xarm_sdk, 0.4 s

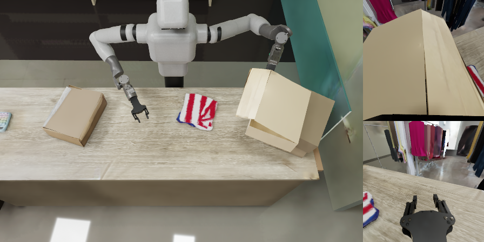R 386 -164 141, 88 46 -13, 46 -89 0, 45. L 309 471 333, 77 -32 -55, -37 -93 1, 3. Camera 1143 53 1573, -46 0 -89, 0 100 0
right.set_servo_cartesian([386.0, -163.9, 141.1, 178.0, -82.3, 29.4])
right.set_gripper_position(524)
left.set_servo_cartesian([308.9, 471.1, 333.0, 179.2, -56.7, -21.3])
left.set_gripper_position(35)

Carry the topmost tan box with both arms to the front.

right.set_servo_cartesian([386.1, -164.0, 141.1, 178.3, -82.2, 29.1])
right.set_gripper_position(530)
left.set_servo_cartesian([346.3, 373.7, 338.8, 180.1, -57.0, -29.0])
left.set_gripper_position(0)
